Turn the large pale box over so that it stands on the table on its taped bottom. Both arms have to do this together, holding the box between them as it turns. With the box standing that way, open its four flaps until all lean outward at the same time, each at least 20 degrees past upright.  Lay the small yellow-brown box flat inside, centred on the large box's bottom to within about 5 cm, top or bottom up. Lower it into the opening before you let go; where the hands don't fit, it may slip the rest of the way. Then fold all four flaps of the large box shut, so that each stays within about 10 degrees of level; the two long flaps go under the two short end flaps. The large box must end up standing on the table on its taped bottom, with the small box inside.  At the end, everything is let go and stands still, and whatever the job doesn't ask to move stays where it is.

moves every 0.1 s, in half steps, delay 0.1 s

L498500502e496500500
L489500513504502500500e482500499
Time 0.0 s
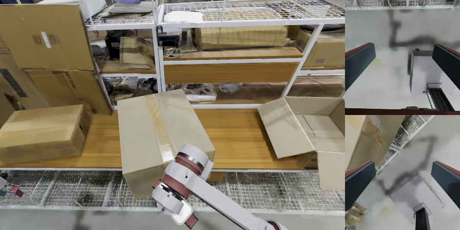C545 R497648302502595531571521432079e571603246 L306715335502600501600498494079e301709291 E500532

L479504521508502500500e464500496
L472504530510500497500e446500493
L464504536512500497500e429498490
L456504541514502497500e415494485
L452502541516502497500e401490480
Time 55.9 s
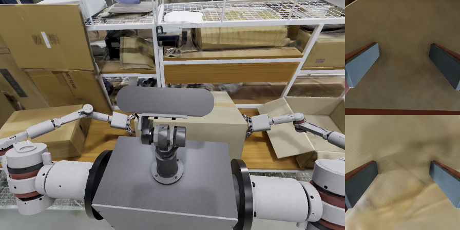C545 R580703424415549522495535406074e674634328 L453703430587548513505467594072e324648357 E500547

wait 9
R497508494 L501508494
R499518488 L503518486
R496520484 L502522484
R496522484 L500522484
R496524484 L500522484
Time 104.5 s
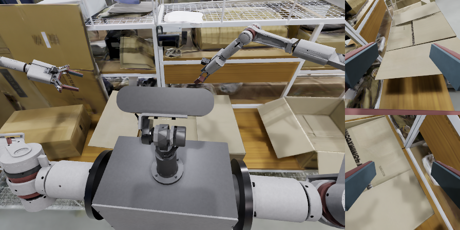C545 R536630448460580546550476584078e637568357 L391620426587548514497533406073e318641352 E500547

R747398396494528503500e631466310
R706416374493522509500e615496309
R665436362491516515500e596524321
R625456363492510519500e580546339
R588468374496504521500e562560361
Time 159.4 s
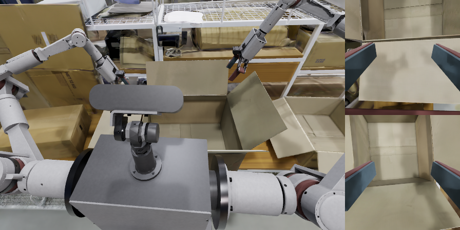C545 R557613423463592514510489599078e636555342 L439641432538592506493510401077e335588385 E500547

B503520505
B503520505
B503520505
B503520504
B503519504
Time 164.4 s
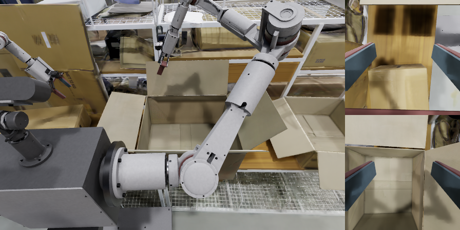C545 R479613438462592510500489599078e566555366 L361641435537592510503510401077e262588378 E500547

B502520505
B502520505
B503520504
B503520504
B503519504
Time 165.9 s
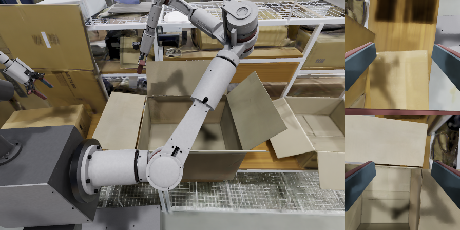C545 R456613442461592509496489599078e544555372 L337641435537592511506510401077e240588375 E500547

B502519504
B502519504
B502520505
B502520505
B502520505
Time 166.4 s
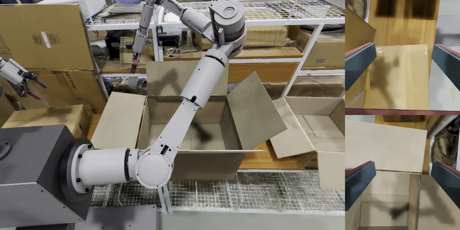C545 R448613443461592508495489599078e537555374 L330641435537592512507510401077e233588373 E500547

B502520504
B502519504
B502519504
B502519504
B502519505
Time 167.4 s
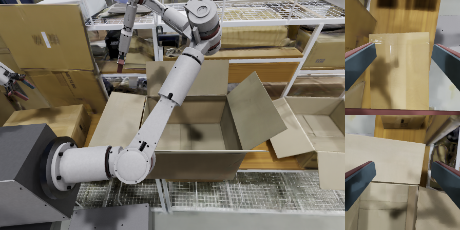C545 R432613444461592507493489599078e523555378 L314641434537592512509510401077e219588371 E500547

B501519504
B501519504
B501520505
B501520505
B502520504
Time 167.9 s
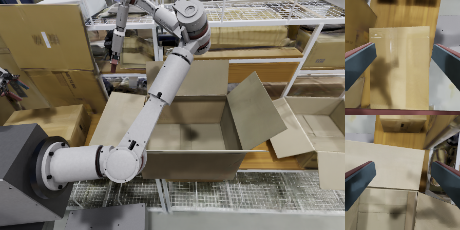C545 R424613445461592507492489599078e516555379 L306641433536592513510510401077e212588369 E500547

B502520505
B502519505
B501519504
B501519504
B501520504
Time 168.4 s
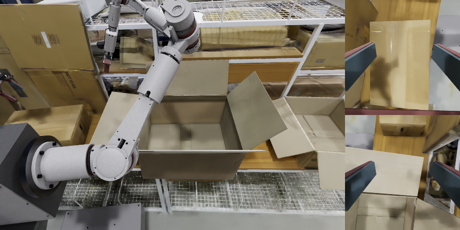C545 R416613446461592506491489599078e508555381 L298641433536592513511510401077e205588368 E500547

B501520504
B501520505
B501520505
B501520505
B501519505
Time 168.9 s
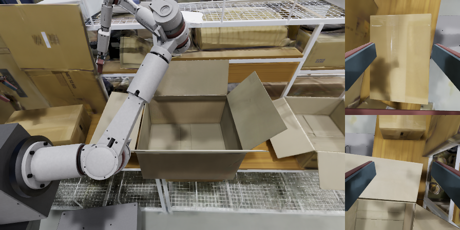C545 R408613446461592506490489599078e501555382 L290641432536592514512510401077e198588366 E500547

B501519504
B502519504
B502520504
B502520504
B501520505
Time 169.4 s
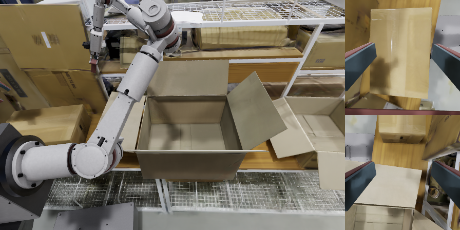C545 R400613447461592506489489599078e494555383 L283641431536592514513510401077e191588364 E500547

B501520505
B501520505
B501520505
B501519504
B501519504
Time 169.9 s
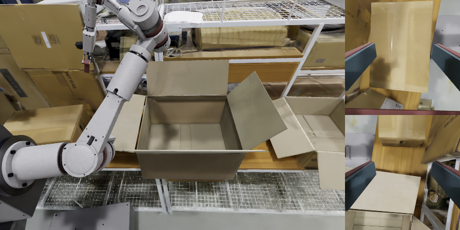C545 R392613447461592505488489599078e487555385 L275641430536592514514510402077e184588362 E500547

B501514503
B500510502
B500505501
hold
hold
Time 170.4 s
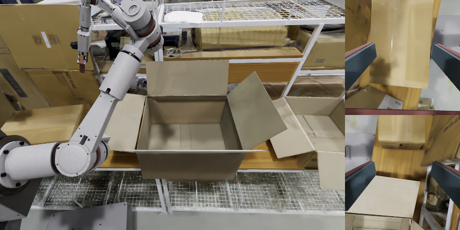C545 R387613447461592505488489599078e482555386 L270641430536592515515510402077e179588361 E502547

hold
E592492
E592492
E548497
E510500
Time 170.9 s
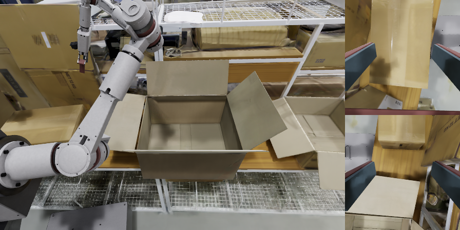C545 R387613447461592505488489599078e482555386 L270641430536592515515510402077e179588361 E517545

hold
hold
R493512505e493500505
R472544520499502497500e479504521
R449588535500504496500e460512540
R430632539499504497500e446524556
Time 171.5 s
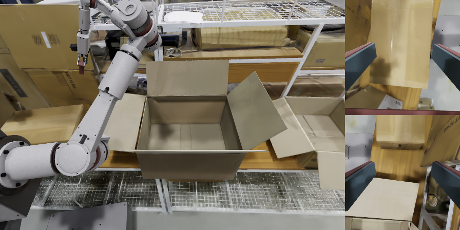C545 R383619450461592506488489599078e478556389 L270641430536592515515510402077e179588361 E518545

R418662535497504496500e434534566
R410684525e423544571
R407692508499500497500e419550569
R414690489e420556563
R421672474498498499500e426558555
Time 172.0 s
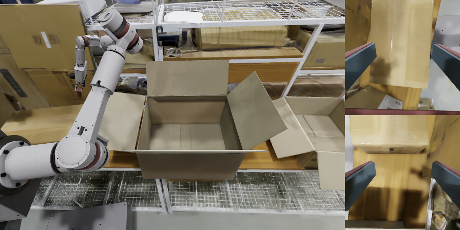C545 R360663458463592507491489599078e461565405 L270641430536592515515510402077e179588361 E518545

R435642465497496501500e437552542
R450610466499496502500e452542530
R472566475e471526517
R490526488e490510506
R499506497
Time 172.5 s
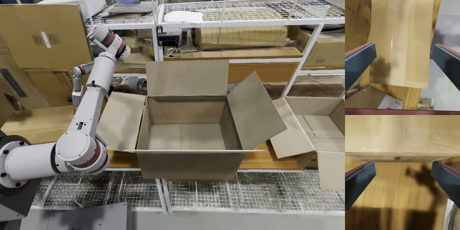C545 R347693451462592505489490599078e447576414 L270641430536592515515510402077e179589361 E518545

hold
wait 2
L491508505e496504496
L462534519e484514488
L425570534501502498500e469530473
L391604540e457542461
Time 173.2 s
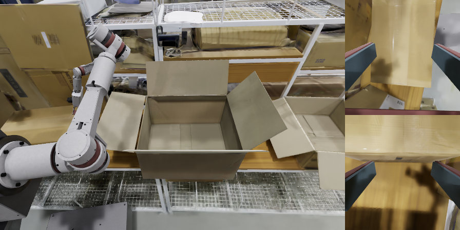C545 R347693450462592505489490599078e447577414 L265646432536592515513511401077e177591359 E518545

L368626533e453548455
L352644520e452552447
L350648501e456550445
L362636485497500501500e463542448
L390610479e473532460
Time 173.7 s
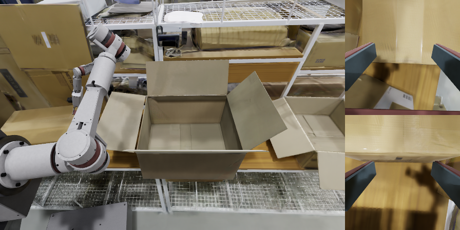C545 R347693450462592505489490599078e447577414 L229681438537592515512511401077e166602347 E518545

L433568482e484520474
L475526492e494508490
L495504497
hold
hold
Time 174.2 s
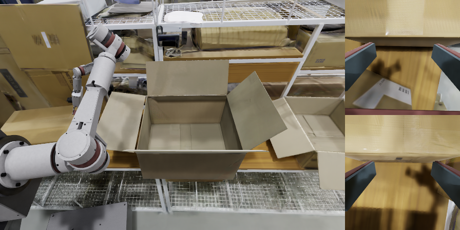C545 R347693450462592505488490599078e447577414 L217694435536592513513509401077e162607341 E518545

hold
R500512500 L502512501
R498524499 L504524502
R498528499 L504528502
R498528499 L502530501
R500528500 L503528499
R501524498 L503522499
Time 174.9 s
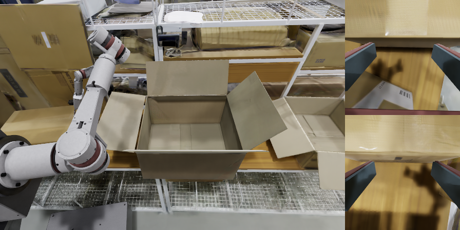C545 R346698451462592506489489599078e446580415 L218698436537592514513510401077e163608342 E518545

R499524497499500502495 L504524502499502502495
R498526499499500502495 L504526502499502502495
R500528500 L504528500
R500528500 L504530500
R498528499 L504530500
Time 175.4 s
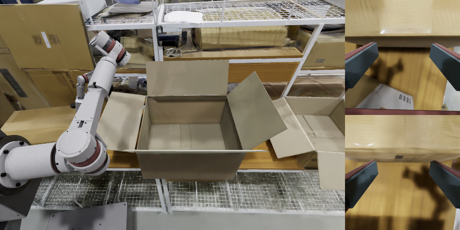C545 R346705451461592505489490599074e446584417 L219705436536592514512510401073e163610344 E518545

R499524497 L503522499
R499518497 L502518501
R498514499 L502516501
R497514501 L504516500
R496514500 L504514500
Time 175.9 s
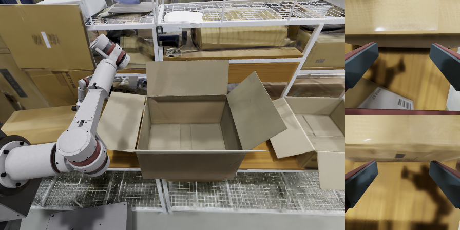C545 R345710450461592505489490599074e444587418 L220710437536592514512510401073e164612346 E518545

R495514497 L506514501
R492514498 L507514499
R489516499 L511516501
R487518498 L513516502
R490510497 L512510499
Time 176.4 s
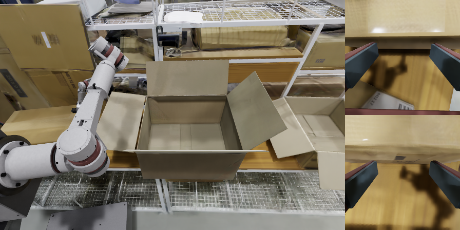C545 R343714450461592505489490599074e442590419 L222714437536592514511510401073e165613347 E518545

R493504496 L507504499
R494500499 L506500501
R494500499 L507500499
R494500499 L506500501
R494500499 L506500501
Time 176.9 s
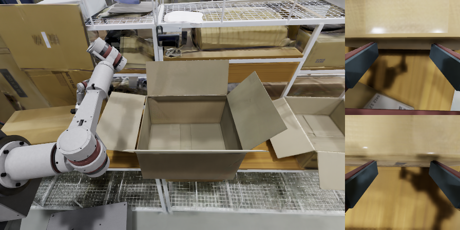C545 R342715450461592505489490599074e440590419 L223715437535592514512510401073e165613348 E518545

R494500499 L507500499
R494500499 L507500499
R492500498 L509500500
R491500500 L509502500
R493488496 L506490496
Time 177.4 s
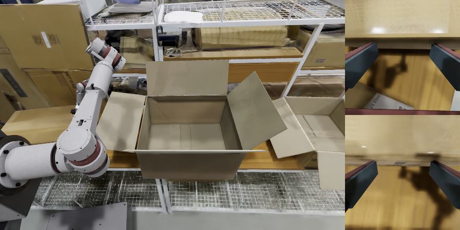C545 R342716451463593506489489599075e439590419 L223715438535593514512511401073e166613348 E518545

R495476493 L504476493
R496470494 L504472493
R496468496 L503470495
R496468496 L503470495
R495470493 L503470495
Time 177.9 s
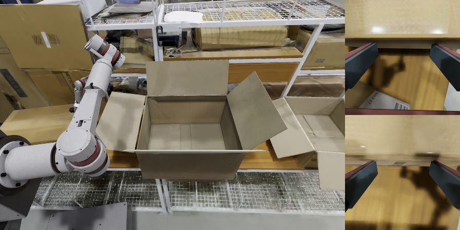C545 R342711450463593506487489599075e439587418 L224711435534593513513509401073e165611347 E518545

R495468493 L503470495
R496472496 L503476495
R496472496 L504476496
R494472495 L504472496
R494470495 L503470495
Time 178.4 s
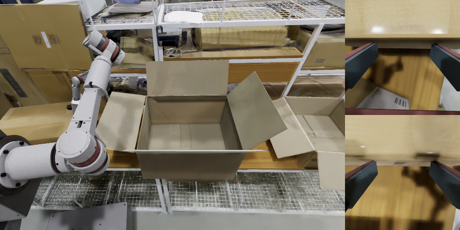C545 R342704448463593506487489599075e441582417 L224704434534593513513509401073e164609345 E518545

R495468493 L503470495
R496468494 L503470495
R496468496 L503470495
R494468495 L503470495
R494472495 L503474495
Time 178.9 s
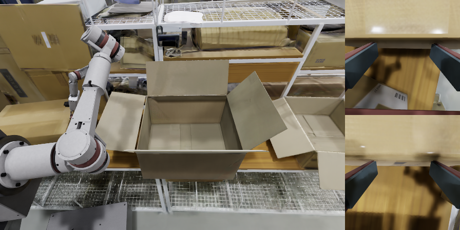C545 R342697447463593506487489599075e442577415 L224696432534593513513509401073e163606343 E518545

R495484497 L504486497
R496494500 L504496500
R496496500
R495496497
R495498497
R496496500
R496496500
R496498500
R494498499
R494496499
R496496498
R495498497
R494498499
R496496500
R501486498 L508488497
R504476497 L513478497
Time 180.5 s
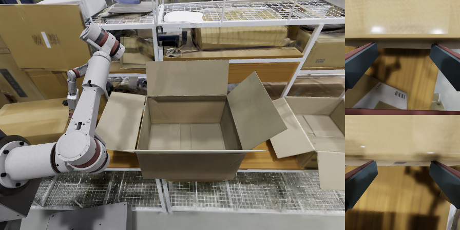C545 R342694446463593506487489599075e443575414 L224694432534593513513509401073e162605342 E518545

R507470499 L514472498
R507470499 L515472496
R506470501 L517472497
R506470501 L517472497
R505472498 L514474498
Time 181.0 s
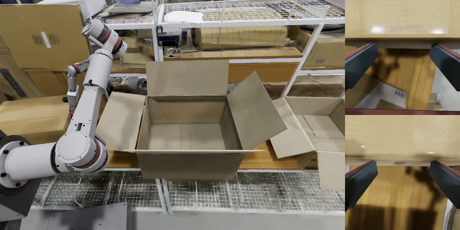C545 R345687446464593506487489599075e446571412 L227687431534593513513509401073e163603342 E518545

R503478499 L512480499
R504476500 L513480497
R505472498 L513476495
R507470499 L515472496501500498500
R507470499 L516472499
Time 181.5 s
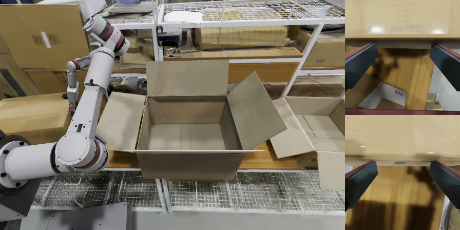C545 R348681445464593506487489599075e449568409 L229681430535593513513509401073e163600342 E518545

R504472500 L514474498
R504470500 L515472496
R507470499 L515472496
R504478500 L513480497
R503478499497502501500 L513480497502500501500
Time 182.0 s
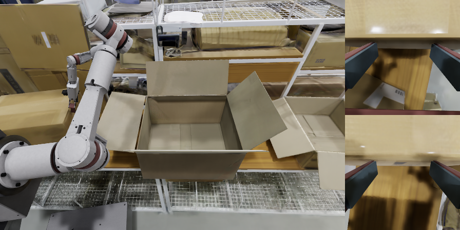C545 R351675445464593506487489598075e453565407 L232675430535593513514509401073e164598342 E518545

R505472498 L514474498
R505470498 L516472499
R505470498 L514472498
R505470498 L515472496501498498500
R506470501 L517474497
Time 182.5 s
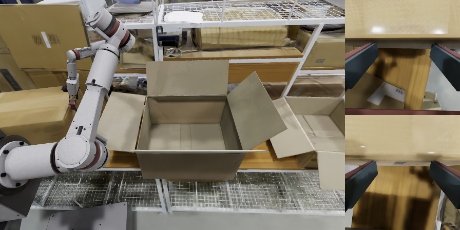C545 R354669445464593505486490599075e456563405 L235669429534593514514510401073e164595342 E518545

R507472499499502502500 L515474496
R503478499 L513480497
R503476499 L513478497
R505472498 L515476496
R504470500 L514472498
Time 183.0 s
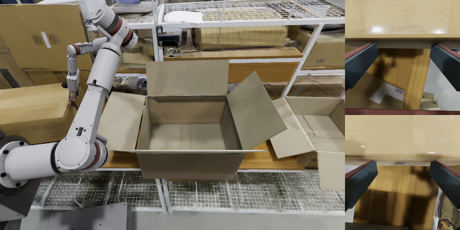C545 R356663445464593505486490598075e459560402 L238663429534593514514510402073e165592342 E518545

R504470500 L514472498
R507470499499502502500 L517472497
R507470499 L517472497
R505470498 L515472496
R503476499 L512480499
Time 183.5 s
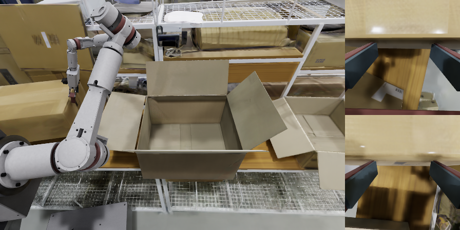C545 R359656444464593504486490598075e462558400 L241656428534593514515510402073e167589343 E518545

R503476499 L512480499
R505474498 L515476496
R505470498499500502500 L515472496500498500500
R505470498 L514472498
R505470498 L514472498
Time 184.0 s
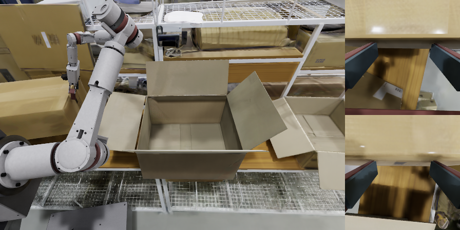C545 R362650444464593504485490598075e464556397 L244650427534593514515510402073e168586344 E518545

R505470498 L515472496
R505470498 L517472497
R503478499 L513480497
R503476499 L513480497
R505472498 L514476498
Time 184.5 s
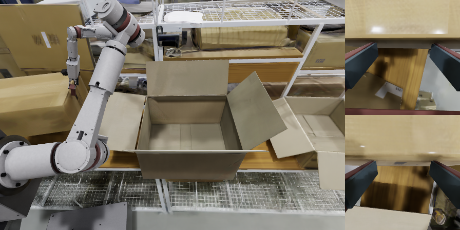C545 R365644444464593504485490598075e467554395 L246644427534593514516510402073e170582345 E518545

R505470498 L514472498
R505472498 L515472496
R505470498 L517472497
R505470498 L517474497
R505470498499500502500 L514474498
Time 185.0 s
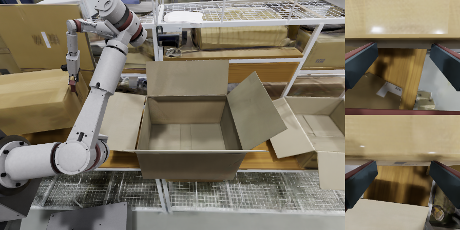C545 R368638444464593504485490598075e469553392 L250637426534593514516510402073e172579346 E518545

R503478499 L513480497
R503478499 L513480497501498498500
R507474499 L515476496
R507470499 L517472497
R507472499 L516474499
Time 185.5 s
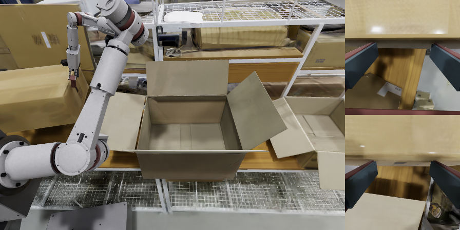C545 R370632444464593504484490598075e470552390 L252631425534593515517510402073e173576346 E518545

R503478499 L513480500
R504478500 L516480499
R509474500 L519476498
R511472501 L519474498
R511472501499502502500 L519474498
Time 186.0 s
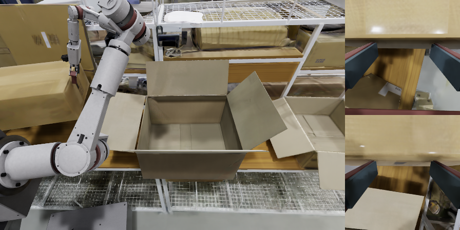C545 R374626444464593504483490598075e472550388 L256626425534593515517510402073e176572347 E518545

R504480500 L516482499
R506480501 L518482500500498500500
R511478501 L521480499
R513476502 L522478500
R513474502499502502500 L522476500
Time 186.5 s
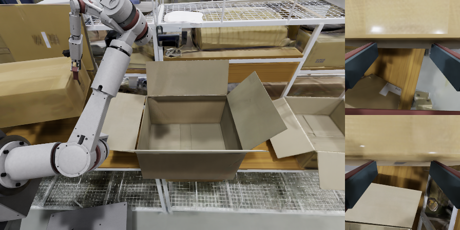C545 R378621445464593504483489598075e474550387 L260621425533593515517510402073e179568348 E518545

R508480502 L518482500
R508480502 L518484500
R512478504 L520480501
R513476504 L524478501
R514476503 L524478501
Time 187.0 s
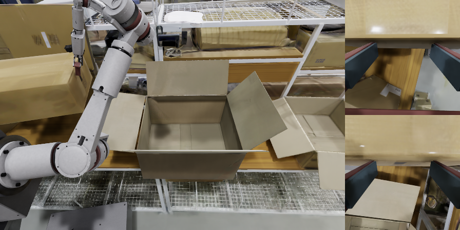C545 R382616446463593504482489598075e475549385 L264616425533593515518510402073e183565350 E518545

R514476503499502502500 L522478500500498500500
R512476504 L522478500
R513476504 L524478501
R512480504 L520482501
R511478501499502502500 L522480500
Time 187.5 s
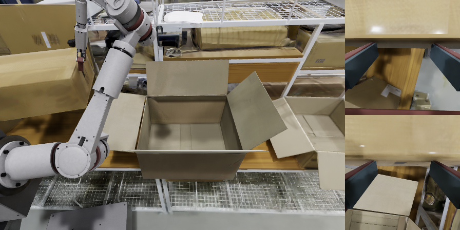C545 R387610447463593504482489598075e477549384 L269610426533593516519510402073e187561351 E518545

R513478502 L522478500
R513476504 L522478500
R513476504 L524478501501498498500
R513476504497502501500 L524480501
R514476503 L524478501
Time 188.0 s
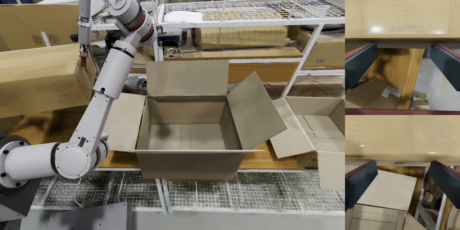C545 R392605448463593503481489598075e478549383 L274605426533593516519510402073e192557353 E518545

R513478502 L522478500
R510480503499502502500 L521482499
R512478504 L521482502
R514476503 L524478501
R514476503 L524478501500498500500
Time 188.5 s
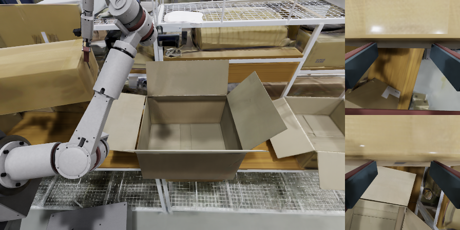C545 R396600449463593502480490597075e478548382 L279600426533593516520510403073e196554354 E518545

R513476504 L522478500
R513476504 L522478500
R514476503499502502500 L524478501
R514478503 L524478501
R510480503 L521482499
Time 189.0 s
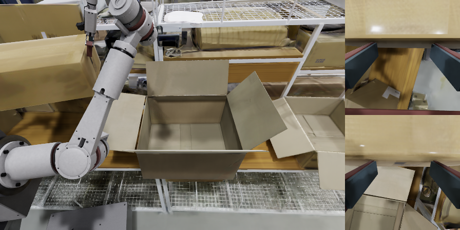C545 R401595450463593502480489597075e478548381 L284595427532593516521510403073e202550355 E518545

R502488501 L512490499
R498494499 L507496499
R496498498 L504498500
R496498500
R494498499 L503498499
R495498497 L503498499
R496496498 L505500498
R496496500 L504500500
R496498498
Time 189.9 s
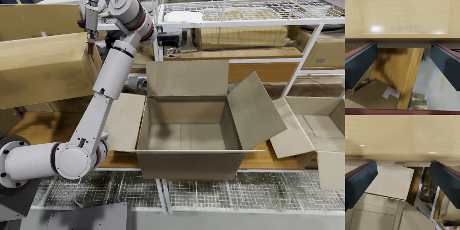C545 R403593451463593503480489597075e478548381 L286593427532593517521510403073e204549355 E518545

R495498497 L503498499
R495498497 L503498499
R496498498 L504498500
R496496500 L504498500
R496498500 L504498497 B499496499
R495498497 L504498497 B498491498
R495498497 L504500500 B498487497
R496498498 B497483497
